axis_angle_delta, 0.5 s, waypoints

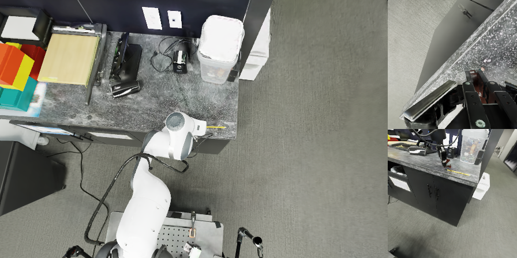R 790 -57 51, 19 -15 -97, 72 69 3, 11. Camera 538 -96 1039, 25 4 -97, 14 -99 0

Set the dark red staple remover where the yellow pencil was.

position: -1.6 11.3 1.0; rotation: -0.71 0.68 -0.17 2.0; gripper: 0.0
